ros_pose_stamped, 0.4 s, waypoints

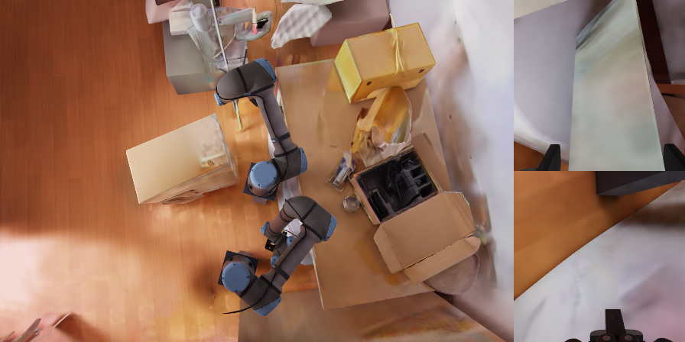R 204 10 293, 3 55 -84, 4 84 55, 1. L -53 678 517, 77 -29 -57, 52 -25 82, 87. Camera 36 -20 2498, -5 17 -98, 97 26 0
right_pose: {position: {x: 0.2038, y: 0.0097, z: 0.2934}, orientation: {x: 0.022, y: 0.958, z: 0.286, w: 0.011}}
right_gripper: {position: 0.0006}
left_pose: {position: {x: -0.0532, y: 0.6777, z: 0.5166}, orientation: {x: 0.742, y: 0.486, z: 0.272, w: 0.372}}
left_gripper: {position: 0.0872}

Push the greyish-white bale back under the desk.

right_gripper: {position: 0.0002}
left_pose: {position: {x: -0.1018, y: 0.6900, z: 0.5463}, orientation: {x: 0.747, y: 0.477, z: 0.276, w: 0.372}}
left_gripper: {position: 0.0875}
